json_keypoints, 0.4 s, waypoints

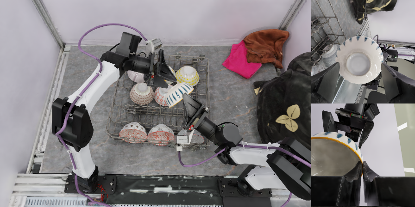R 255 -55 287, 52 79 33, -36 -15 92, 4. L 332 -2 274, -1 -93 -37, -25 -36 90, 73. Camera -143 26 978, 48 2 -88, 2 -100 -2
{"right": {"points": [192.8, -149.5, 248.0, 259.1, -52.9, 276.4, 250.5, -56.4, 298.4]}, "left": {"points": [332.9, 109.8, 319.0, 320.7, -18.3, 316.0, 343.7, 15.3, 232.3]}}

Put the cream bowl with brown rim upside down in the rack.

{"right": {"points": [192.8, -149.4, 248.1, 258.4, -53.1, 278.4, 251.2, -56.0, 296.8]}, "left": {"points": [337.2, 102.5, 313.2, 319.3, -25.1, 311.0, 341.0, 8.0, 225.6]}}
